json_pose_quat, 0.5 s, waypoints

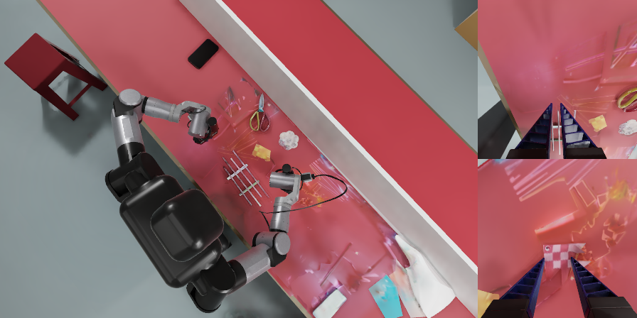R 478 -137 13, 29 -12 -95, -42 -91 -1, 53. L 277 271 103, 0 0 -100, 100 -2 0, 17. Camera 211 -63 1498, 9 12 -99, 80 -60 0
{"right": {"position": [0.478, -0.137, 0.013], "rotation": [0.030, 0.964, -0.215, 0.155], "gripper": 0.053}, "left": {"position": [0.277, 0.271, 0.103], "rotation": [0.003, -0.713, -0.701, -0.001], "gripper": 0.017}}

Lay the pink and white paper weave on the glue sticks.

{"right": {"position": [0.477, -0.137, 0.047], "rotation": [0.034, 0.964, -0.214, 0.153], "gripper": 0.046}, "left": {"rotation": [0.003, -0.713, -0.701, 0.000], "gripper": 0.018}}
